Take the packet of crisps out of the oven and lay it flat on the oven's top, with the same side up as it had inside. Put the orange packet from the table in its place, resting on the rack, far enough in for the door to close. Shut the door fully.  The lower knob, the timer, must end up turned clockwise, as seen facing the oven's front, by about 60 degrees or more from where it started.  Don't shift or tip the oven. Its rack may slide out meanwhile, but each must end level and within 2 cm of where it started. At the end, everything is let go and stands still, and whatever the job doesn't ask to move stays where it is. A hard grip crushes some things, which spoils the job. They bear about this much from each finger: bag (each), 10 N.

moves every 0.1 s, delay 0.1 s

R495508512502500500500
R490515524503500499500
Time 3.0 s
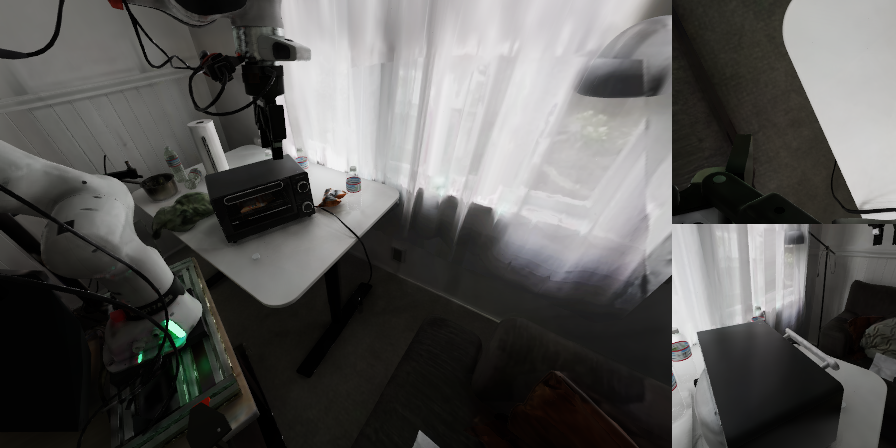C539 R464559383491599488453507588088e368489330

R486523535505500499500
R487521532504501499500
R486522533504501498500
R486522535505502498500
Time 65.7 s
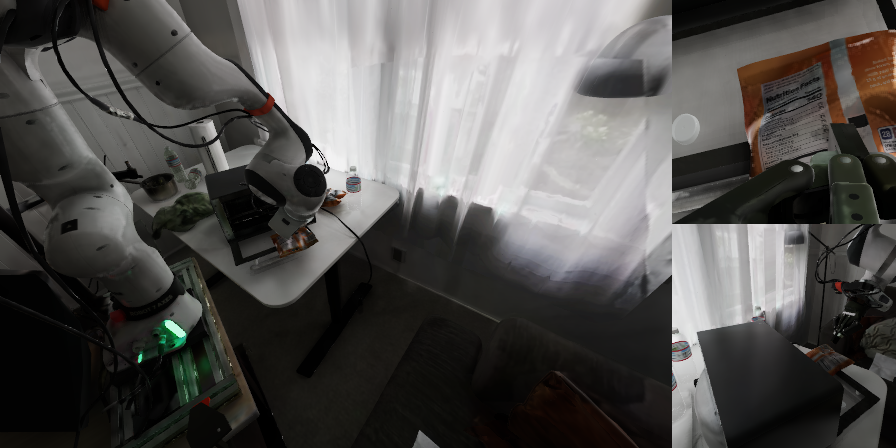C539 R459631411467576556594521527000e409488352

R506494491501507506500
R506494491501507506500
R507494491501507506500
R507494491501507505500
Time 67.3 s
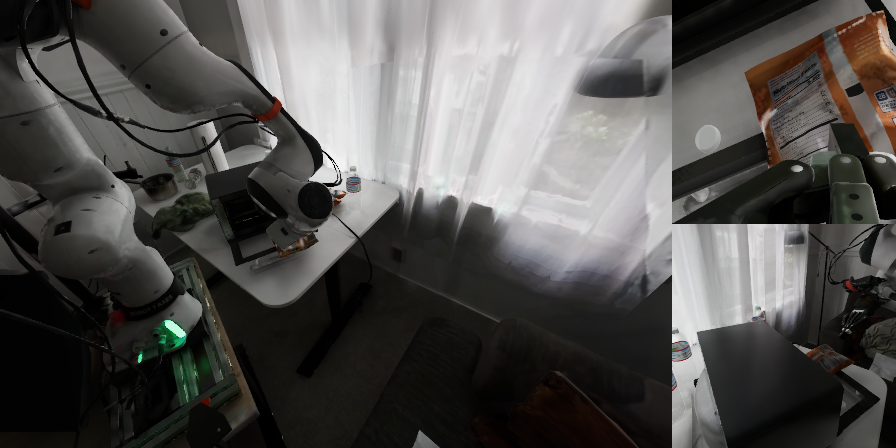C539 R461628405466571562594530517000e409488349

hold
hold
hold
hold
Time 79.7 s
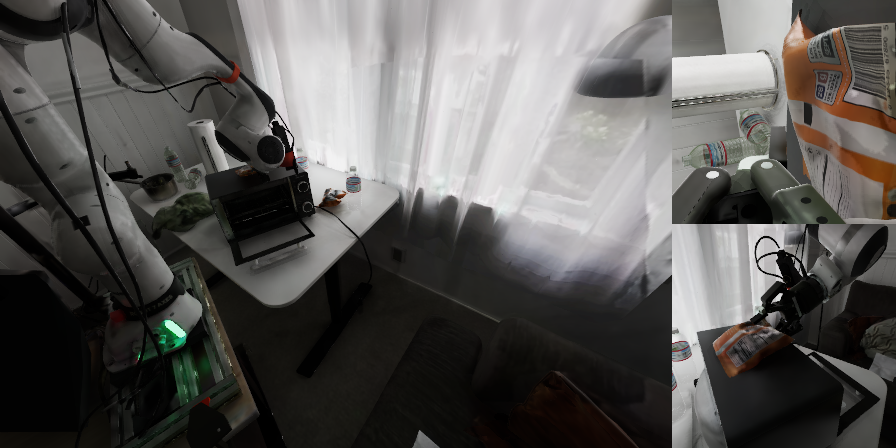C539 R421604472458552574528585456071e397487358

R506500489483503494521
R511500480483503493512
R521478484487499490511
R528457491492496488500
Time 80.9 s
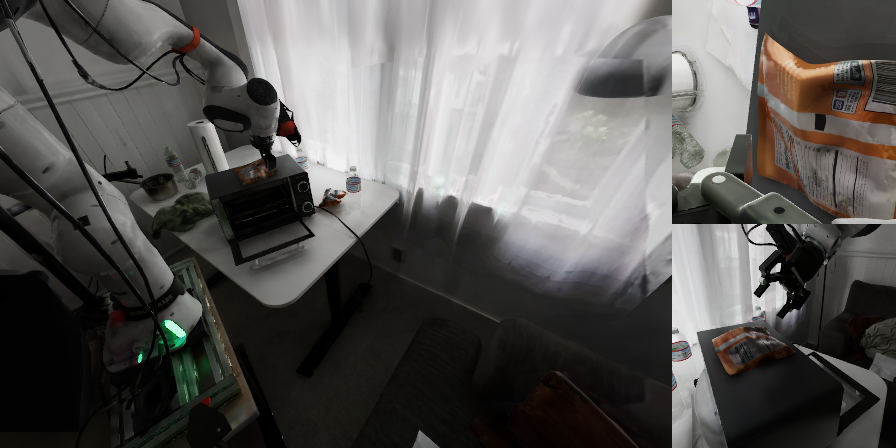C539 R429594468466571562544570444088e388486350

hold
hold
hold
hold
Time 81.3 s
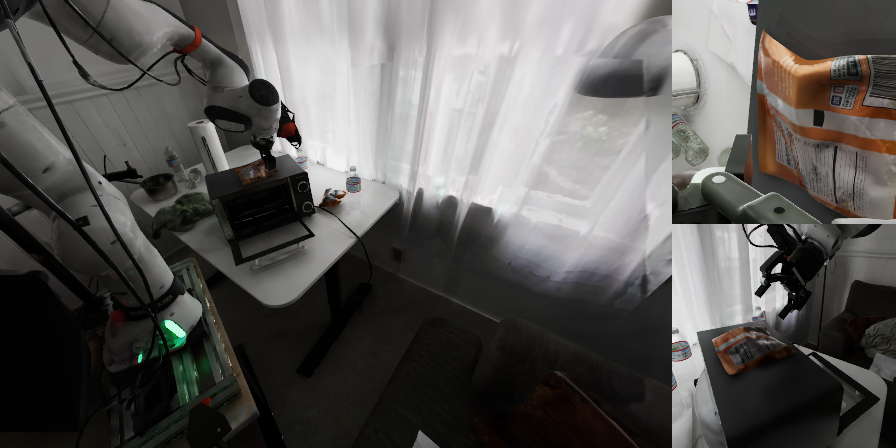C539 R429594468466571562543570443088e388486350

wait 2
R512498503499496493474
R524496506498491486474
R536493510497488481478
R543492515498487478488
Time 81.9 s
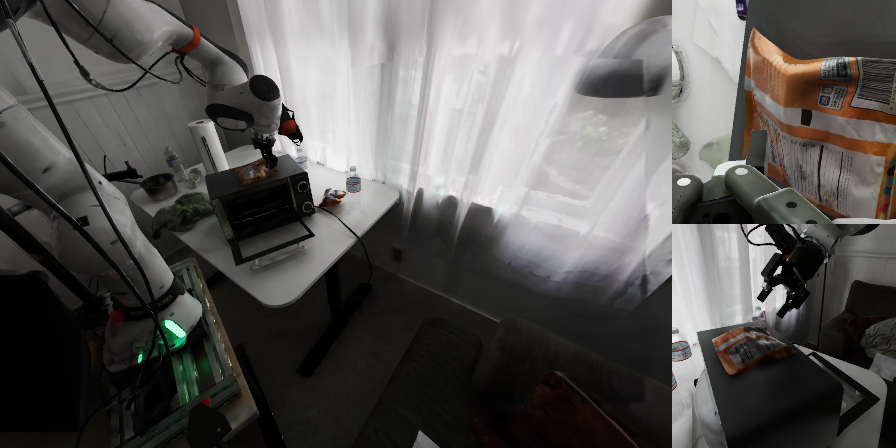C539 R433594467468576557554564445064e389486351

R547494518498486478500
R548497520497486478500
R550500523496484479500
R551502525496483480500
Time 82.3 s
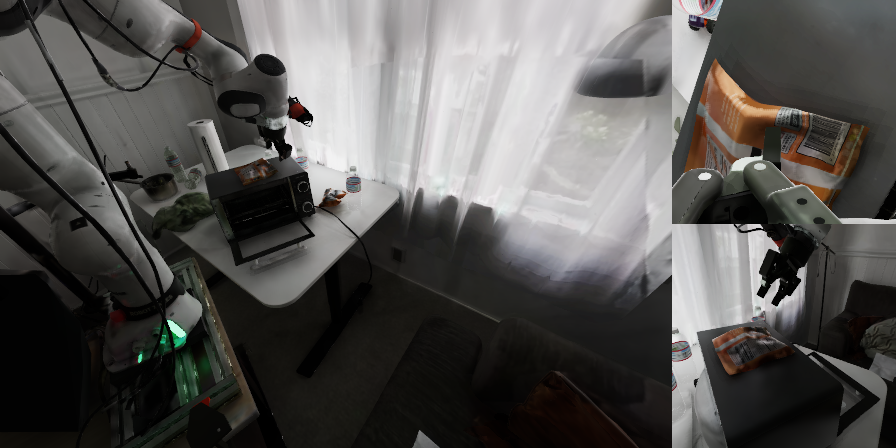C539 R447592470479586547576545452062e394486355

R538502523498488486500
R538505526497488488500
R540507527495487488500
R537506527495488489500
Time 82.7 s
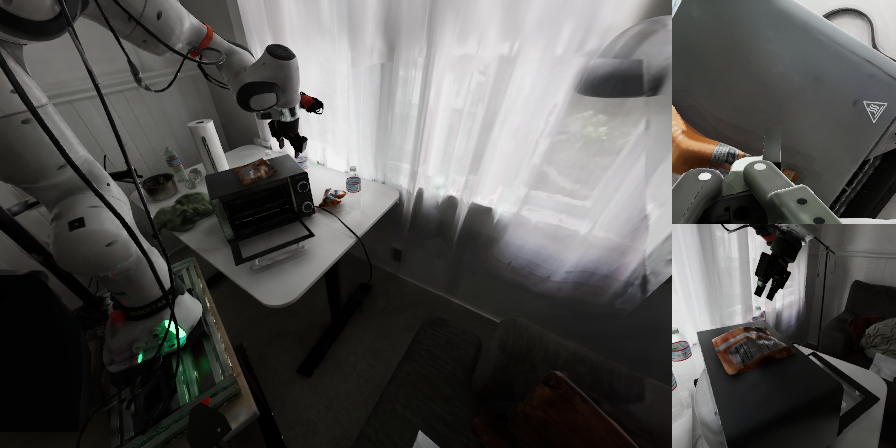C539 R458594473486591539587531460062e401489361

R539507529494489490500
R541509530493488491500
R537508528493489492500
R539510528492489493500
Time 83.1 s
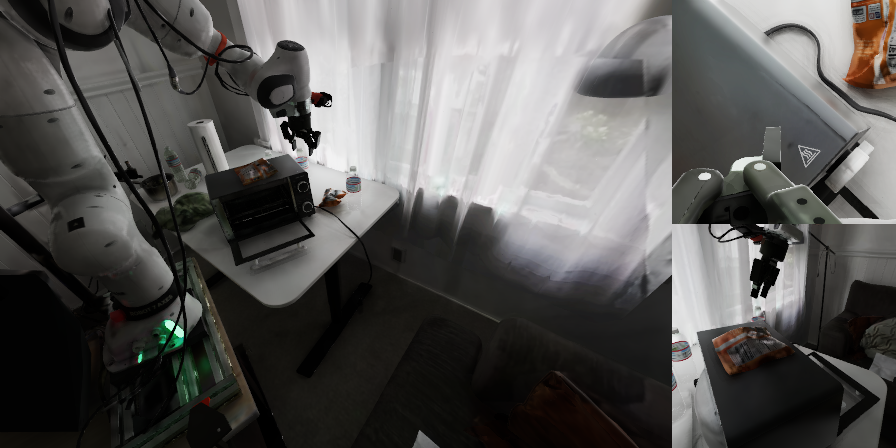C539 R470597478493595530594517469062e410492367

R541512529492488492500
R536511528492489493500
R531520528492490494500
R527529527492491495500
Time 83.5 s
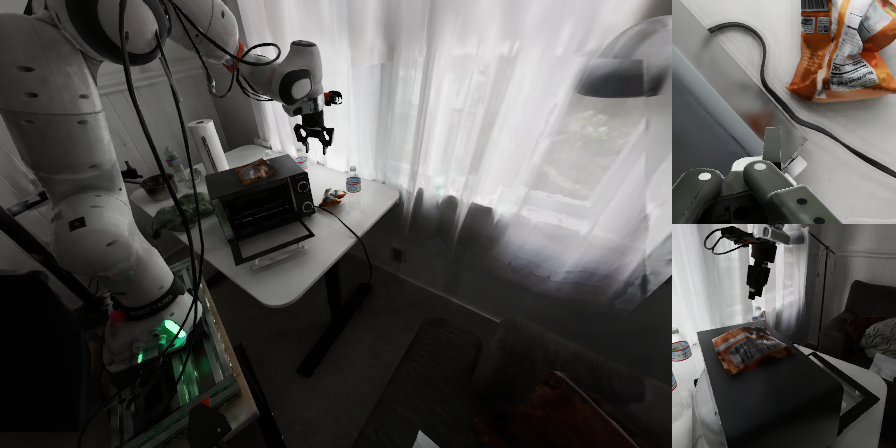C539 R480601482498598520597506478062e418498375

R525536527492491496500
R518543523493493498500e518532540
R511546520494495500500e513531539
R506545517495495501500
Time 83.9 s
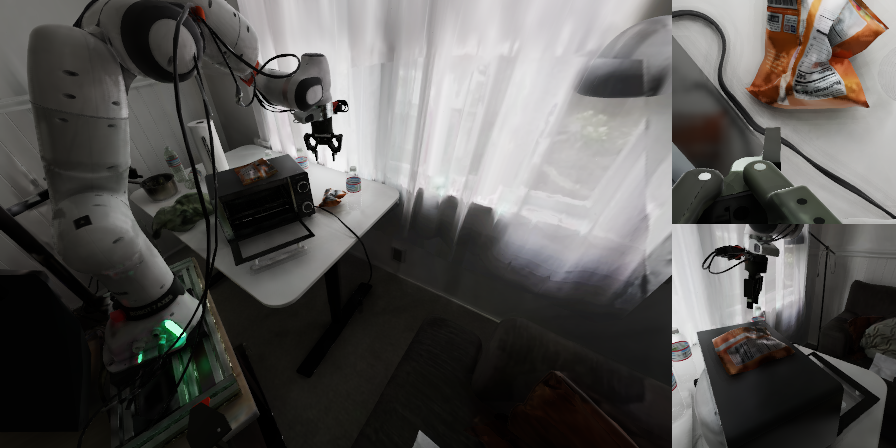C539 R486612484500599512598502482062e423505382

R501534516497495501500
R501528514498495501500
R501522513499495501500
R501519512499495501500e499515519
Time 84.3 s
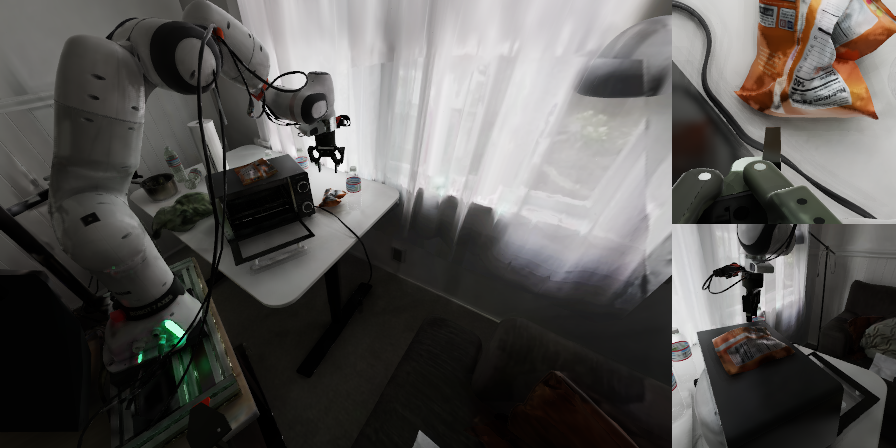C539 R486623486499600507599502483062e425511389

R501517511499496500500e497514519
R498515512500496501500
R496512513501496502500
R496511513501496502500
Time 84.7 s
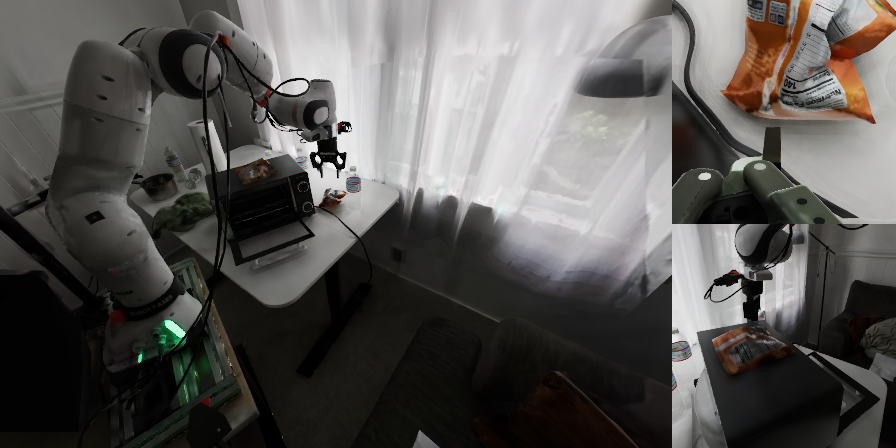C539 R487629485500600504599501484062e426513392

R497509512502497502500
R497509512502497502500e495509513
R496509513502497502500e494509514
R495507513502497502500
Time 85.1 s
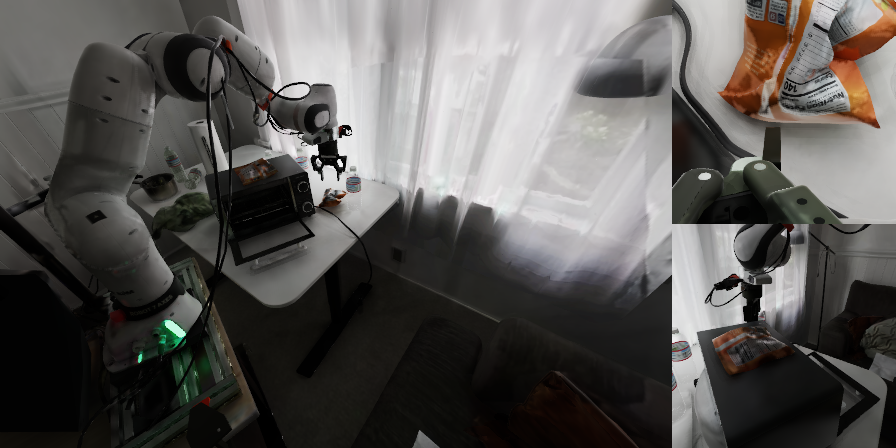C539 R488632485499600503599501484062e426515394

R494504514502497501500
R495502513502497502500
R496500513503497502500
R496499512503497502500
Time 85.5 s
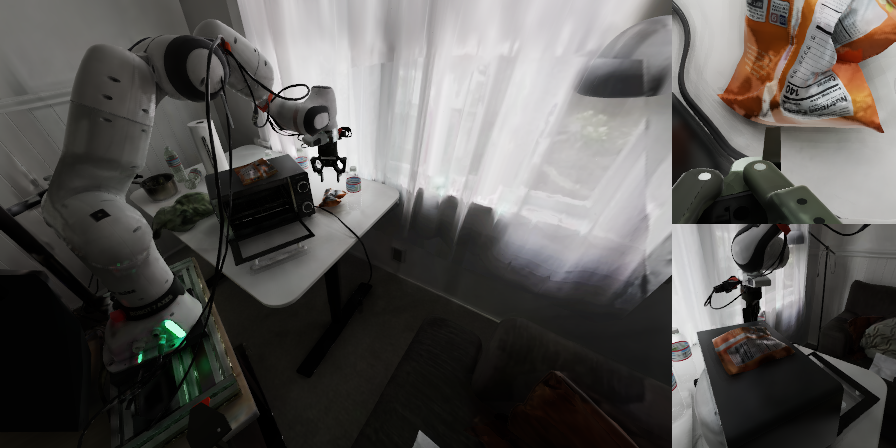C539 R488633486500600503599501485062e425516396

R496500511503497502500
R496500509502497501500
R497501507
R498501504
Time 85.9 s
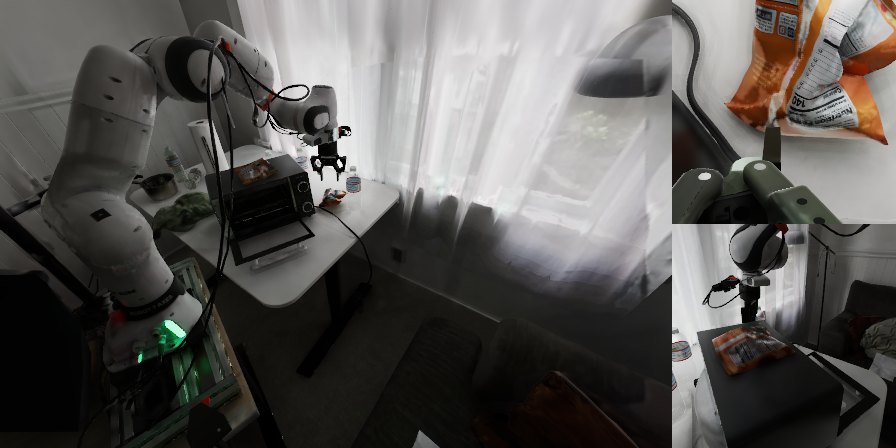C539 R486632488498600505599503487062e424517396

hold
hold
hold
hold
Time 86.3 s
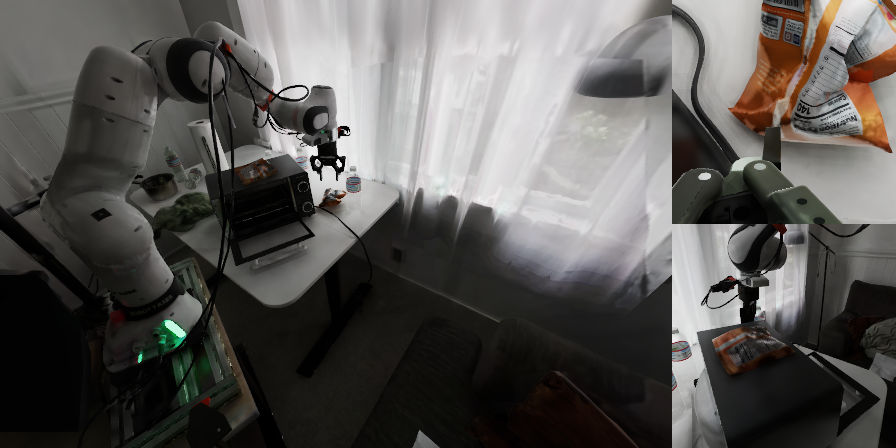C539 R486633489498600505599503488062e424517397

hold
hold
hold
R501509506497507501485
R501520512494513502485
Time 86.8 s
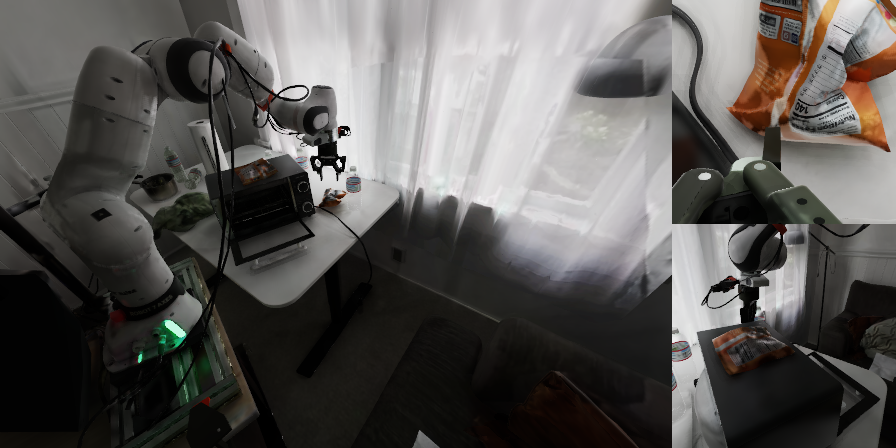C539 R486633489498600505599503487059e424518398

R502529516492516502489
R502535518492516501500e497541533
R503534516493514500500e494541532
R503526513495511499500
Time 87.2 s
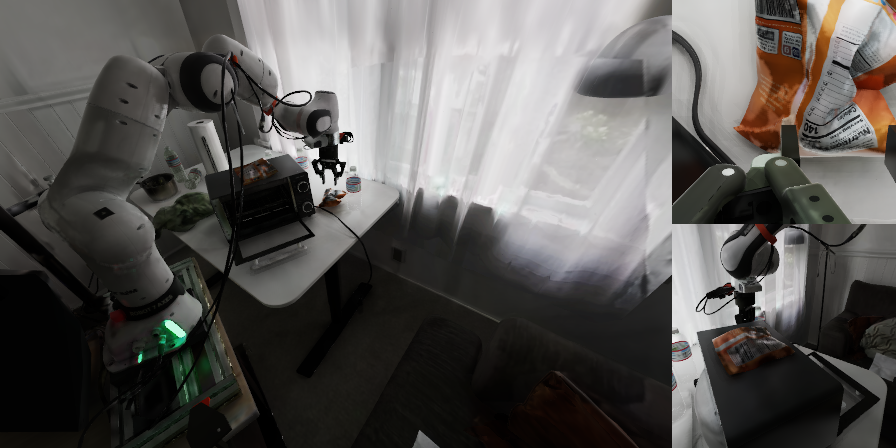C539 R486641492495600498596504474047e425525403

R503520509497507499500
R503515505498505499500
R504512501498505500500e492514512
R504510500498504500500e490513512
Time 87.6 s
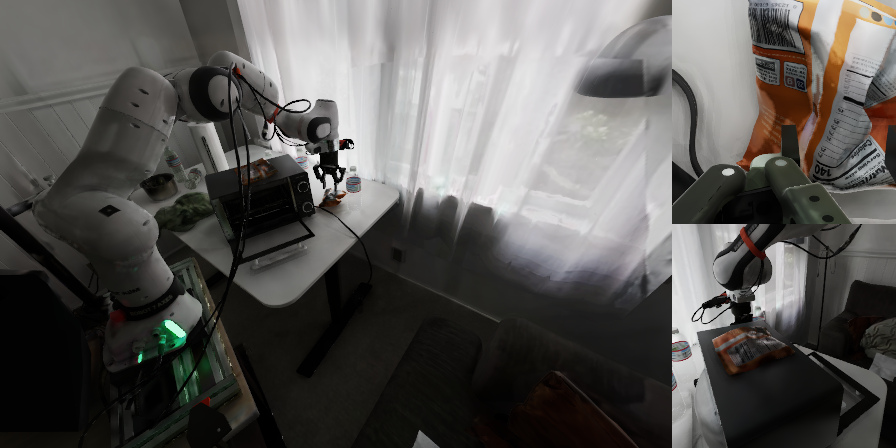C539 R486647494496600497595503469047e423532408

R502510500498503500500
R500510501
R500511500
R502510499e492509509
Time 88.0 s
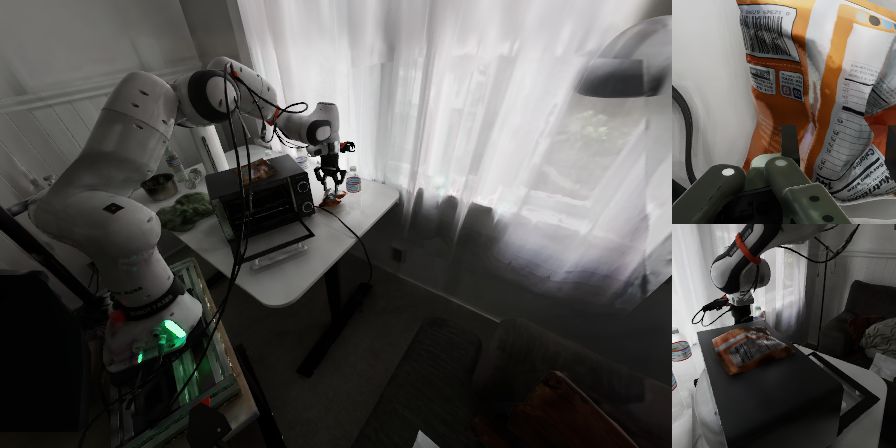C539 R486650494496600496594503467047e420534411

R503506498e492507507
R502504499
R500502499
hold
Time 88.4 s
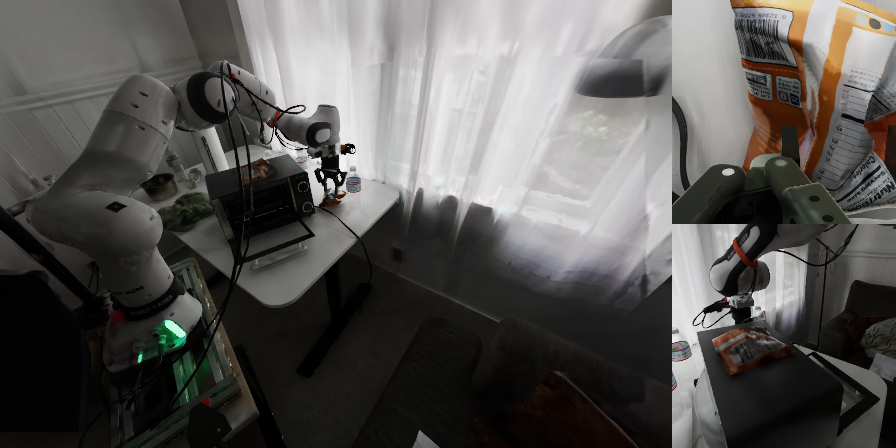C539 R486651495496600496594503467047e419536412

R501501498
R502501497
R501501498
hold
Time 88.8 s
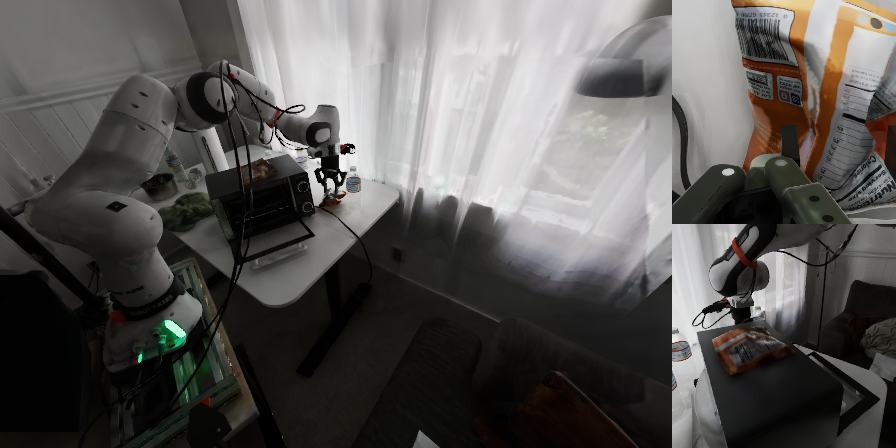C539 R487651494496600495594502467047e419536413

hold
hold
hold
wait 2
R500500500500500500478
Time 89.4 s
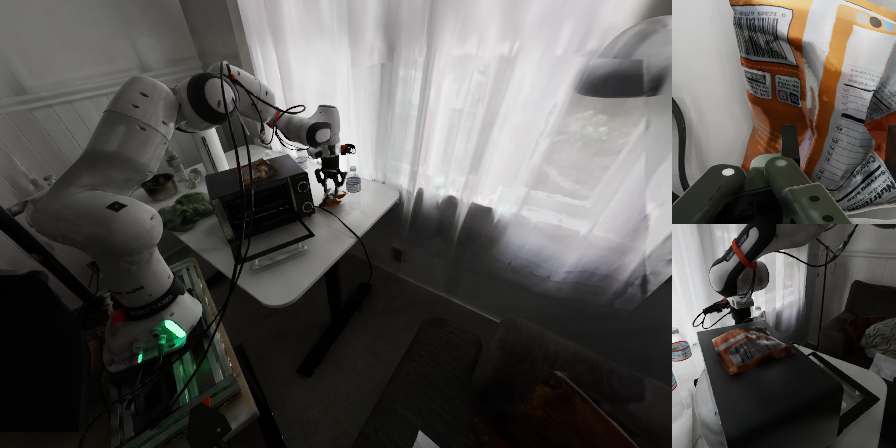C539 R487651494496600495594502467047e419536413

R500500500500500500478
R500500500500500500482
R500500500500500500492
hold
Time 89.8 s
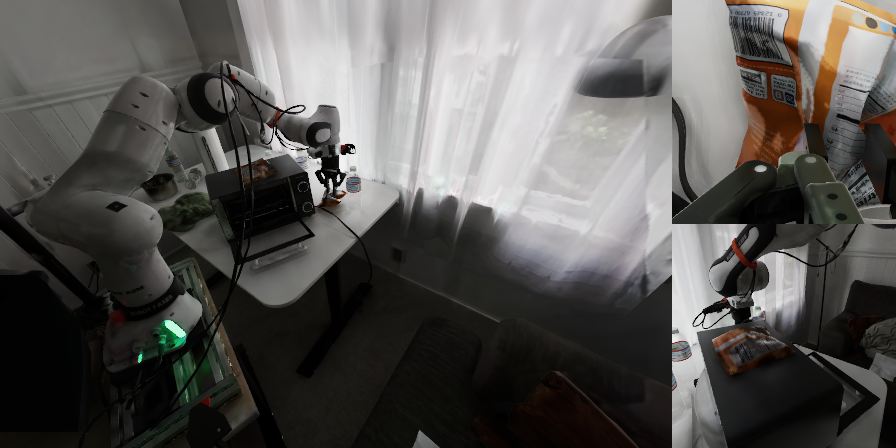C539 R487651494496600495594502467025e419537413

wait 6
R500503499
R500506499
R500509499
R500512500
R500513500e492510507
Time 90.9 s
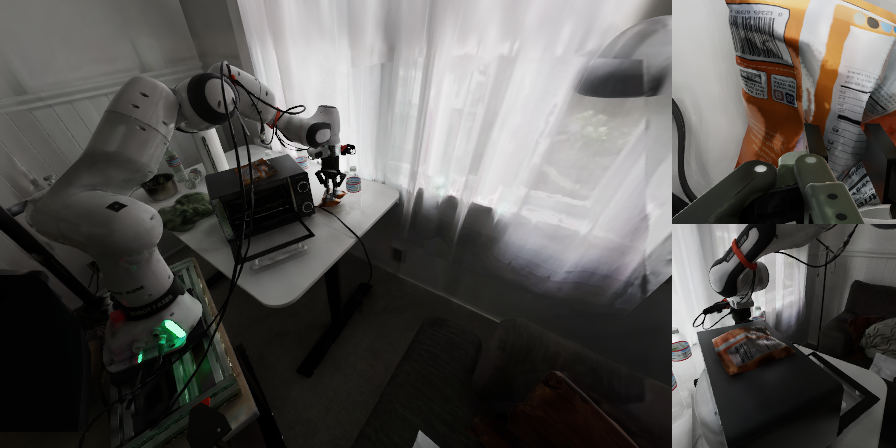C539 R486652494496600495594502467025e419537413

R501512501e492509507
R501510501
R501509500
R501508500
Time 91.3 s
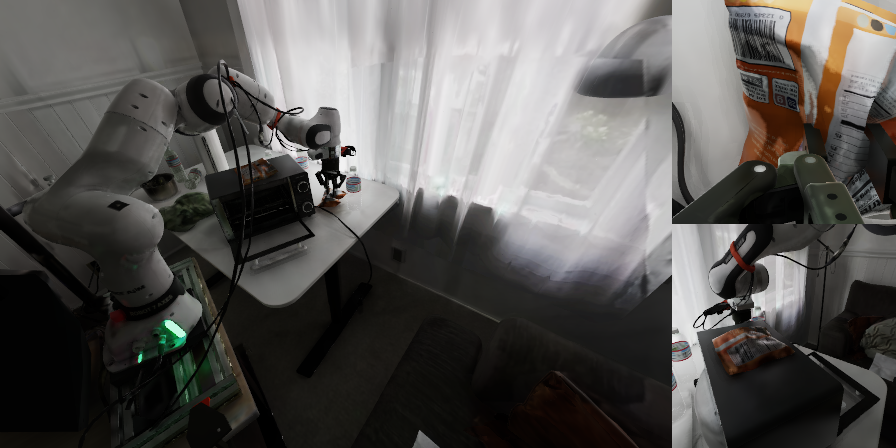C539 R486653494495600495594503466026e417538414

R501507500
R501507499
R501506499
R501505499
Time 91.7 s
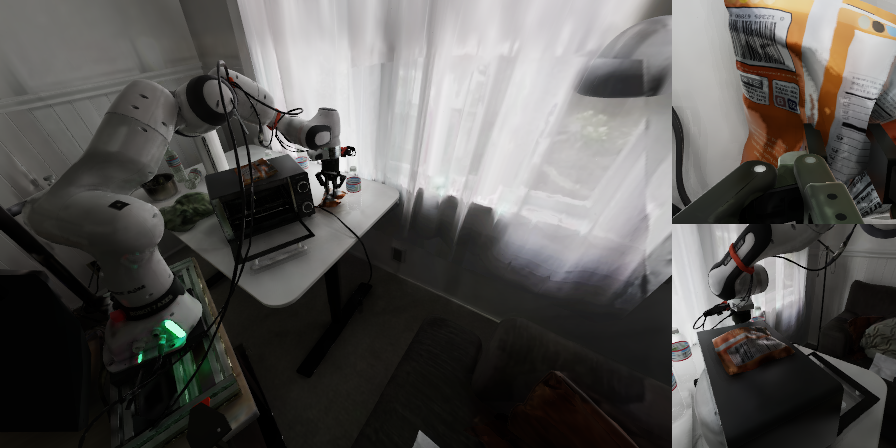C539 R486654494495600495594503467026e417539414

R501503499
R501502499
R501502499
R501502499
R501502499
R501502499
R501502499
R501502499
R501502499
R501502499
R501502499
R501504499
R501506499
R501506499
R501505499
R501505499
R501505499
R501505499
R501505499
R501505499
R501505499
R501505499
R501505499
R501505499
R501505499
R501505499
R501496499
R501486499
R502469500
R503453500
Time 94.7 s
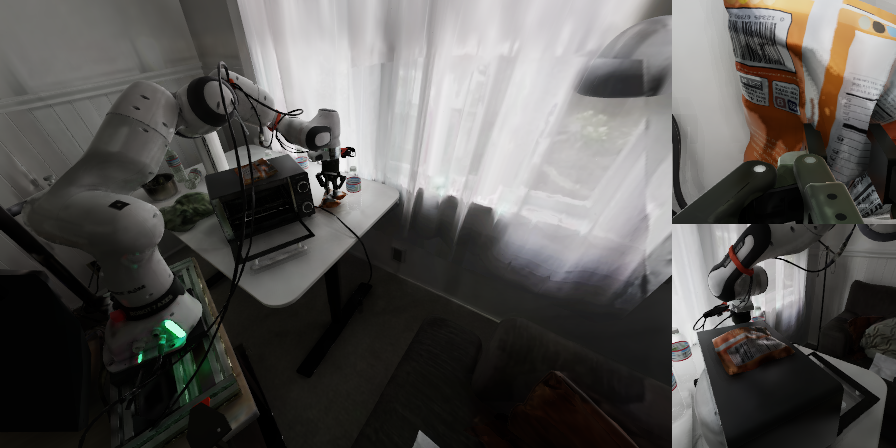C539 R487653494496600495594502467026e417539415

R501454500e490478494
R498461500e491479495
R496471499
R494481498
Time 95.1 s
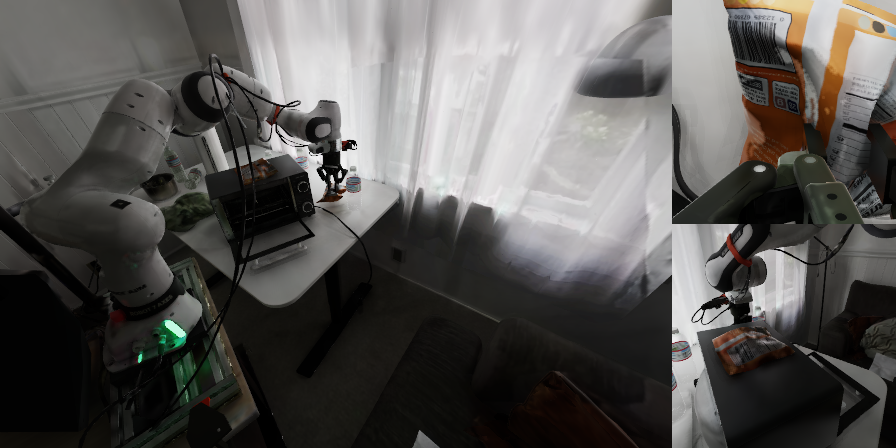C539 R488646495497600495595501467026e416538415

R495485497
R496485497
R496485497
R496487497
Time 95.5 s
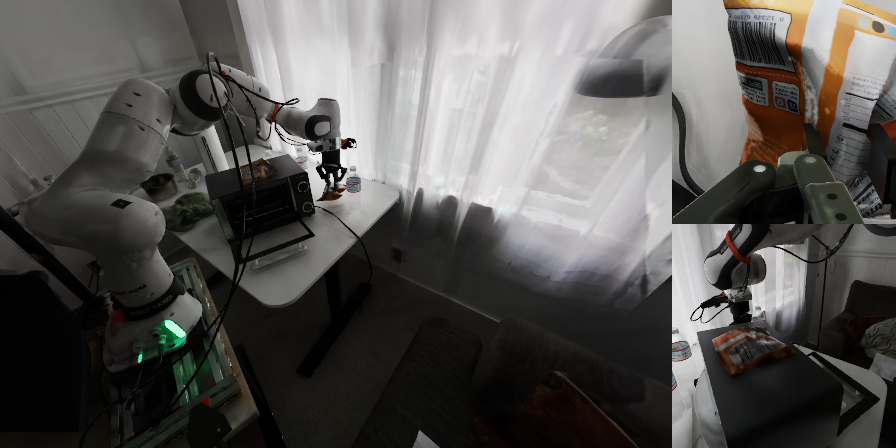C539 R488645495497600495595501467026e415536414

R497492497
R497498496
R498502497
R498504499
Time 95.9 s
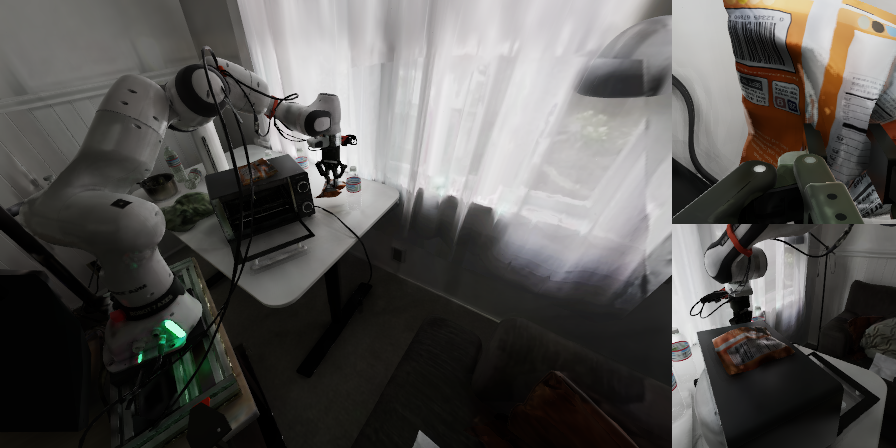C539 R488642494495600495594503467026e415534413

R499503501
R500502503
R501501503
R502500503
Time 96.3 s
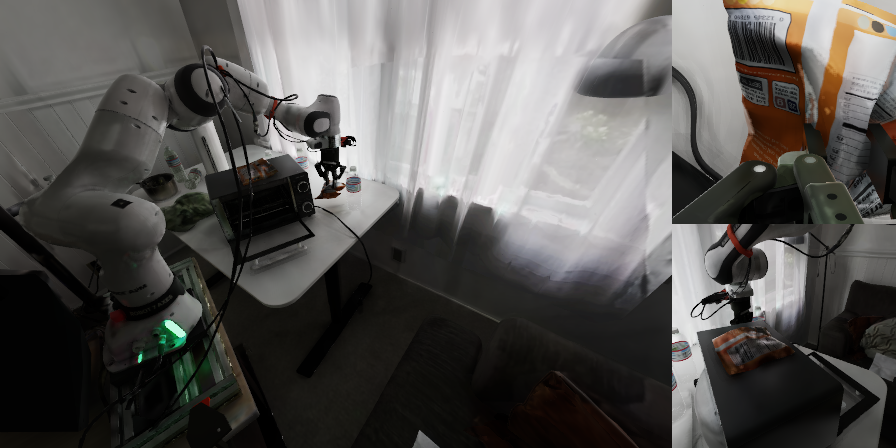C539 R487643494495600495594503467026e415534413

R503500502
R503500502
R503500502
R502500501
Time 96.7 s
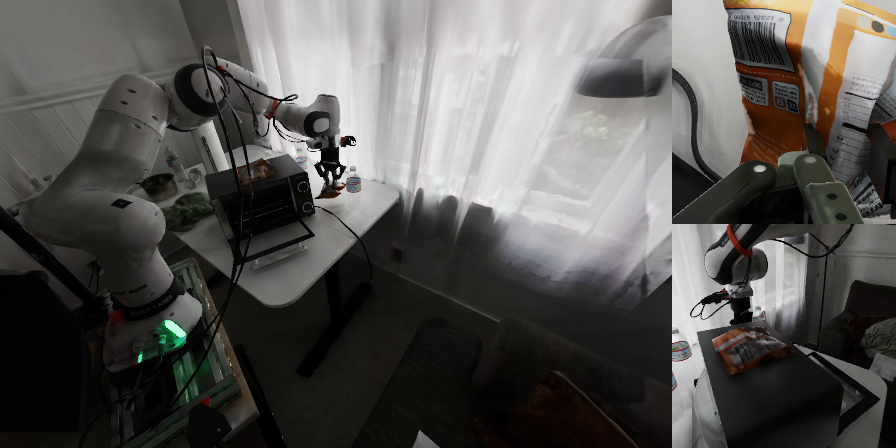C539 R487642494495600495594503467026e415534413

hold
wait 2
R502477500
R502454500
R502432500
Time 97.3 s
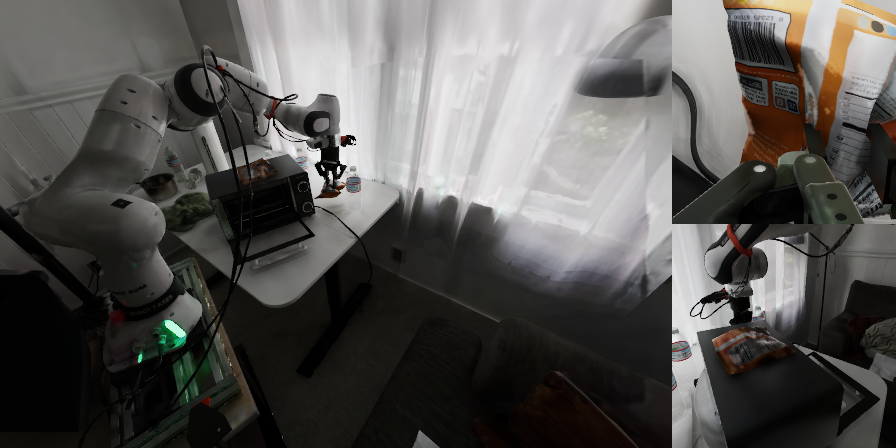C539 R488640495496600496595502467026e414532412

R500419498
R499414496
R499416495e490478490
R495422491498500500500e487478490
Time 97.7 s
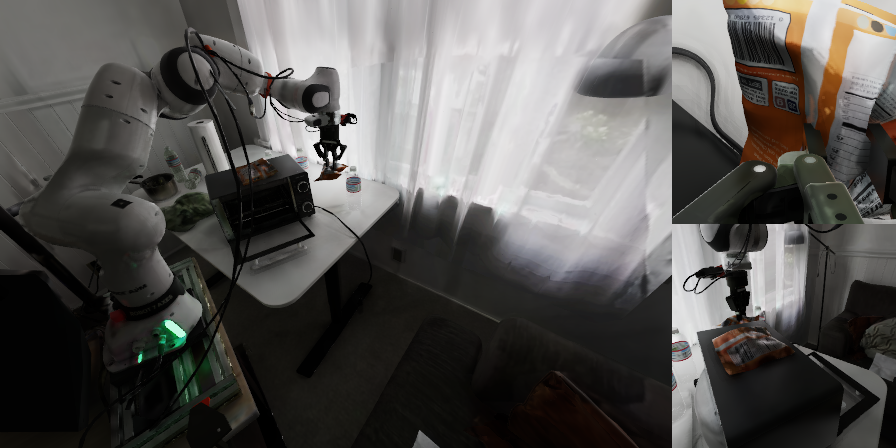C539 R489612495496600498595503469026e413523407

R492427488498498499500
R481450479499493500500
R475470469499488500500
R470486458498485501500
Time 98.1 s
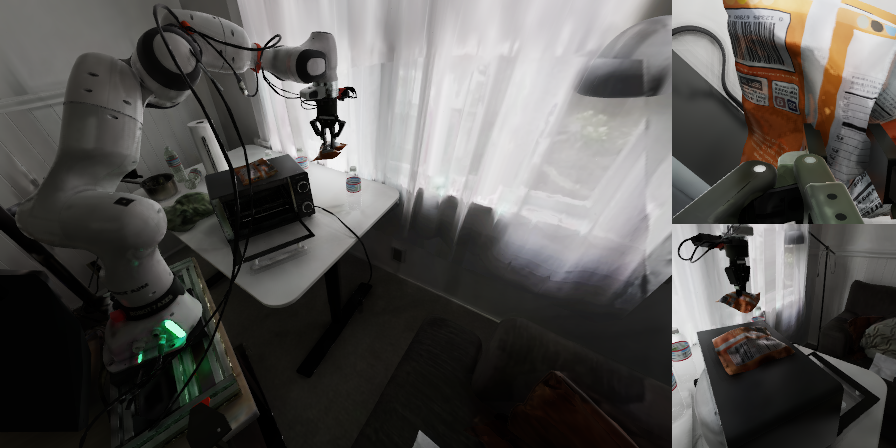C539 R487596492498600498597502474026e410515403

R467496452499484501500
R466500449501483501500
R465501448502483501500
R464500447502482501500
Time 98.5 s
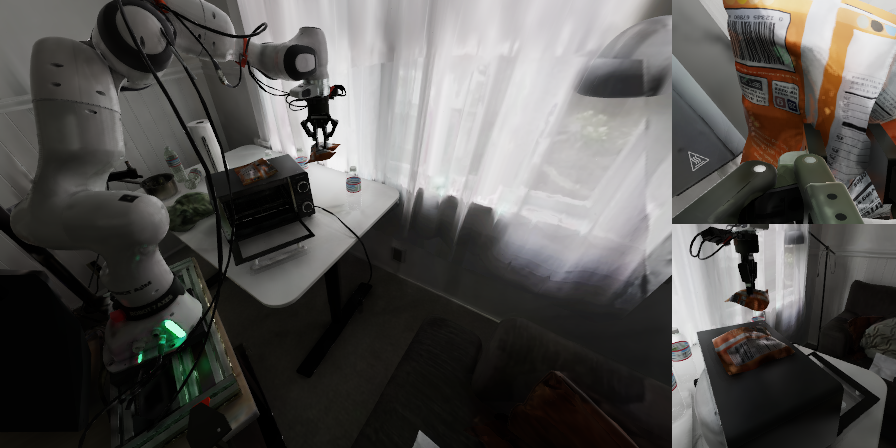C539 R480595481499600497600501491026e404505393

R463499447503482501500
R464498448503482501500
R464498449504483502500
R465498449504483502500
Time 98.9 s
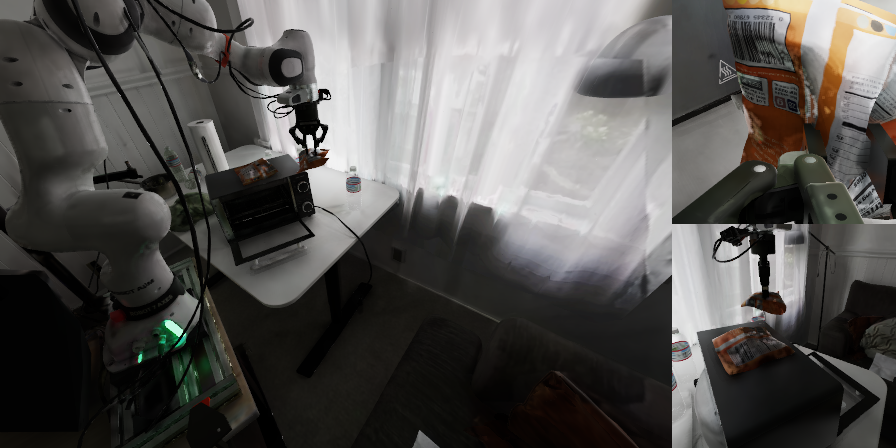C539 R471596466500600497599501512026e401494376

R467498450504483502500
R467498450504483502500
R468499451505483502500
R468499452505483502500
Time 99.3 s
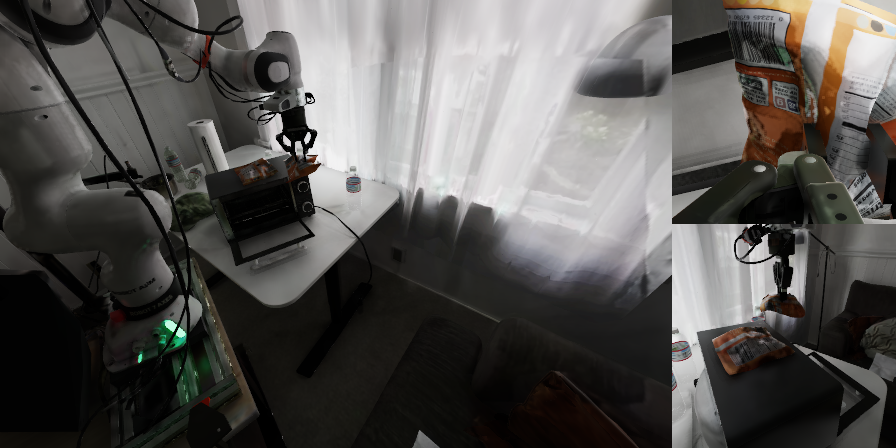C539 R463596452500600498595500530026e402488358

R467505455505485502500
R465510458505486502500
R465515460505488502500
R474512471504492502500
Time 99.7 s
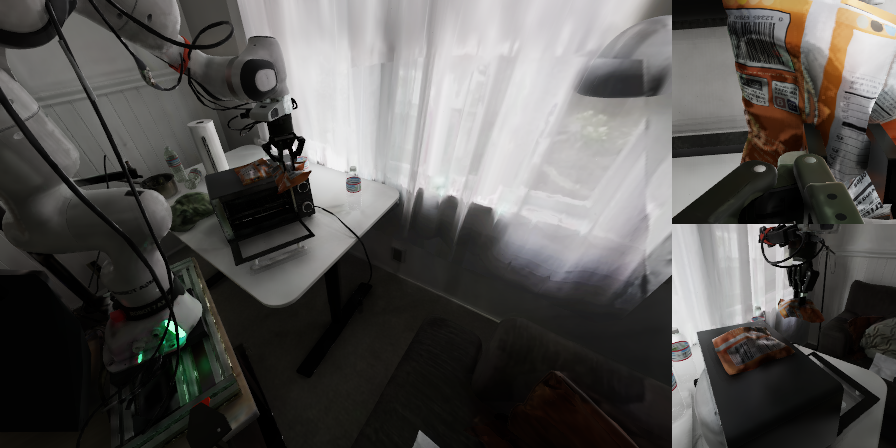C539 R453599441500600501589500545026e403487342

R477519476504495502500
R480525480503498502500
R479534480503499501500
R485528484
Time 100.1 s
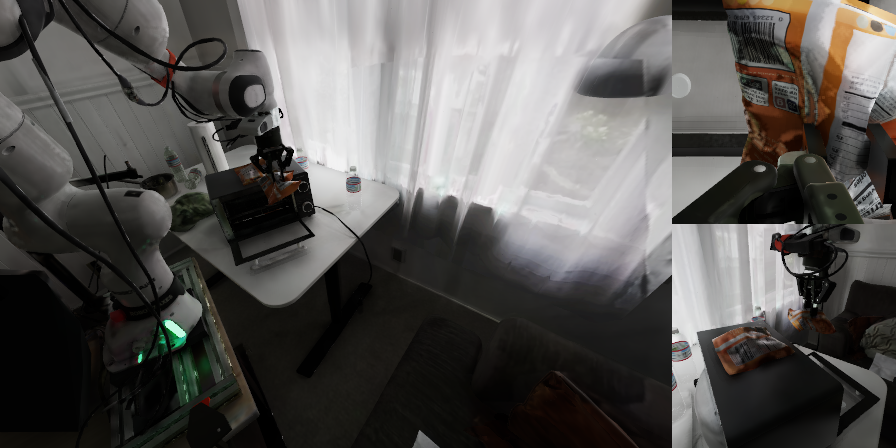C539 R446606436498600504587499550026e404487335

R485530485
R485531486501503502500
R483536486502503502500
R488529489501504501500
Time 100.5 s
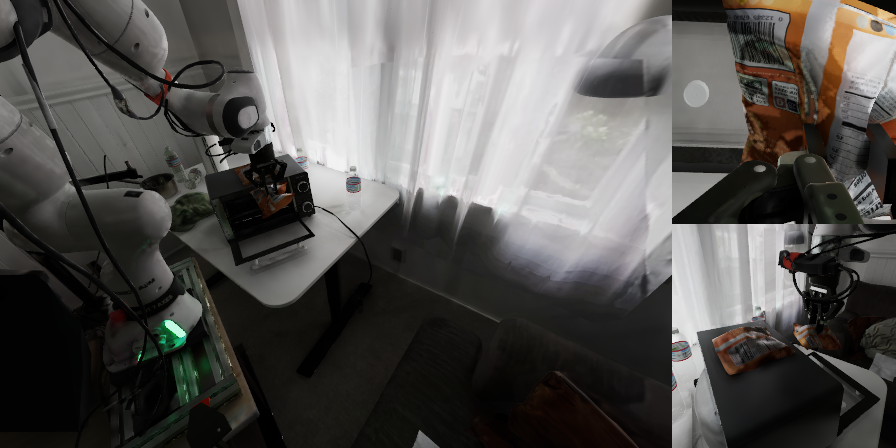C539 R440614433497600506586499552026e404487335

R489531499503505503500e498498520
R491533509505505504500
R489538517507505505500
R495531513504504503500
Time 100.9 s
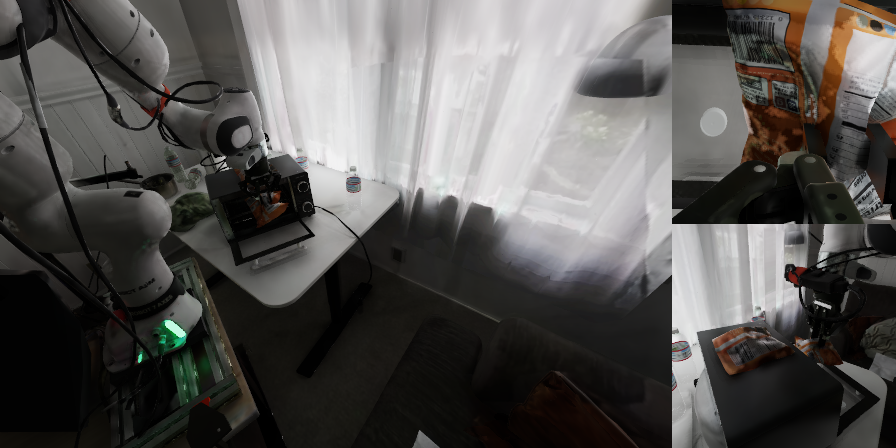C539 R433623435493599514586499551026e404487339

R496524518508503505500
R497515525513503508500
R496510529518503511500
R497508527518503511500
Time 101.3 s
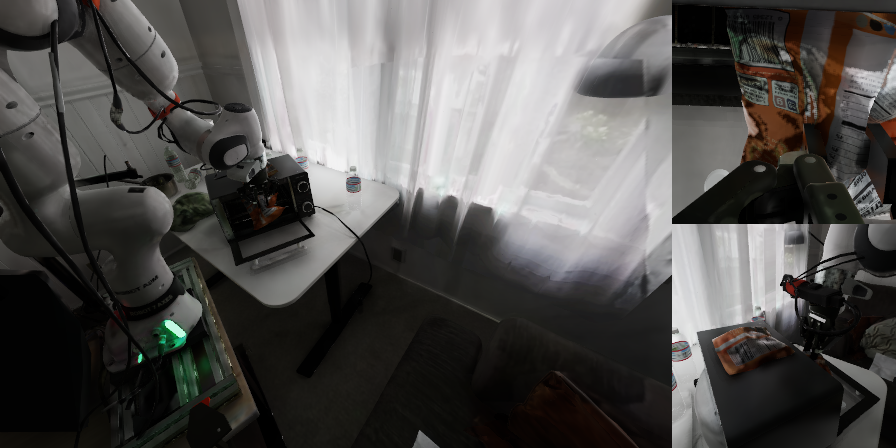C539 R427627442484595528587500550026e406487347

R501506520514503508500
R503503518515503508500e520506510
R504499520517503508500e532510500
R506496519515503508500
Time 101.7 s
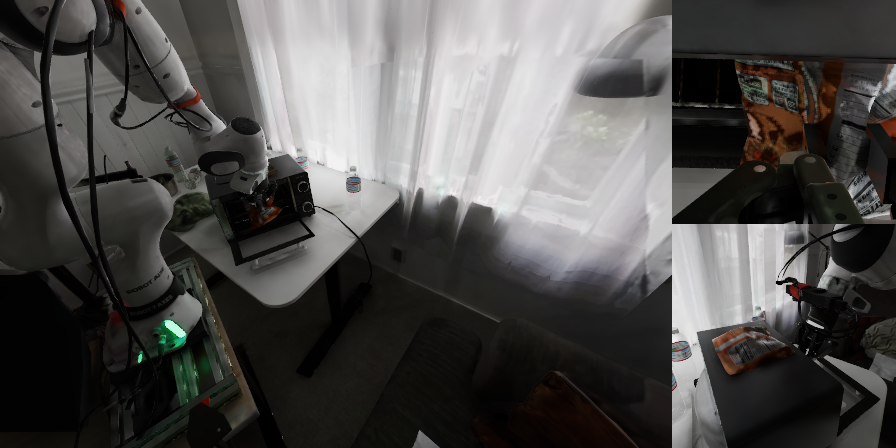C539 R425630446477589539587500550026e411489349

R506495519518503509500
R506494519520503511500
R505494517518503511500
R503495516520503514500
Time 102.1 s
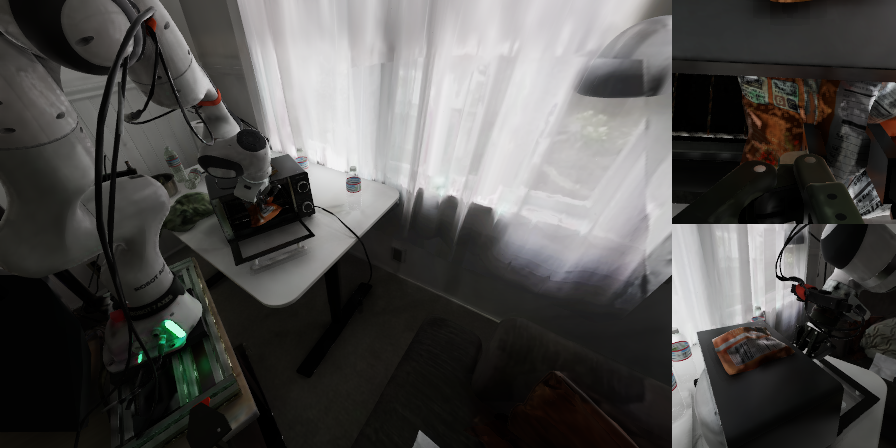C539 R424630449472581551586498551026e424495344

R503497516523504515500
R503499516525504516500
R501500516526504518500
R501501513520505515500
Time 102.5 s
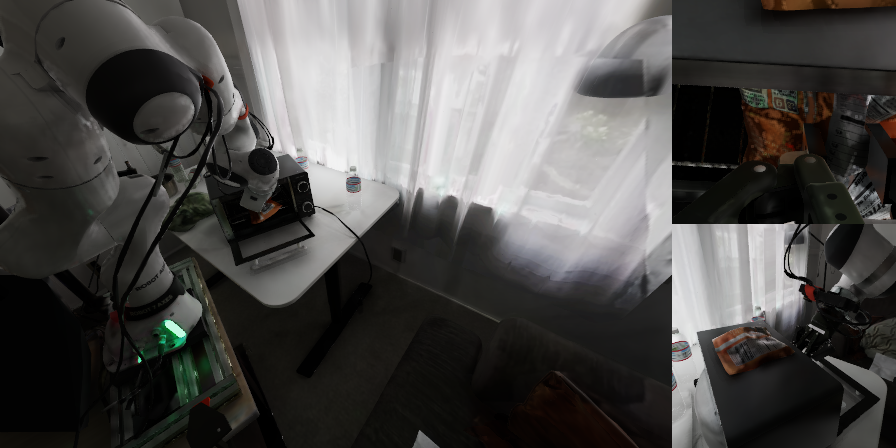C539 R423629451461564567586498552026e445511330

R505500511514505511500
R508501509507504506500
R510502506503503503500
R512505503
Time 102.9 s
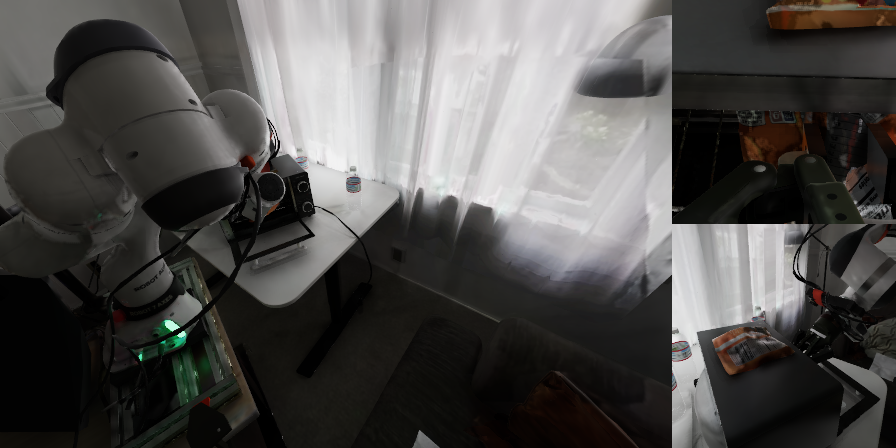C539 R421627454458554573587499550026e454524322

R514507501499503500500
R513508500498503500500
R509507500
R504505501
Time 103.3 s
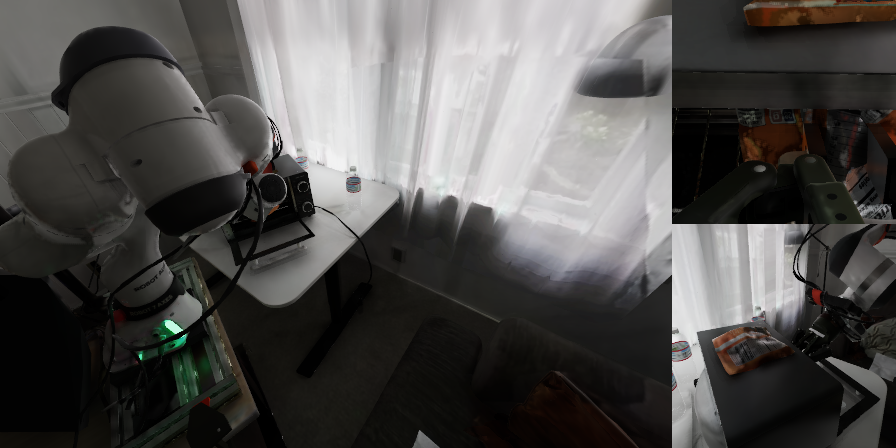C539 R424628454460554574588500548026e455525321

R500503501
hold
hold
hold
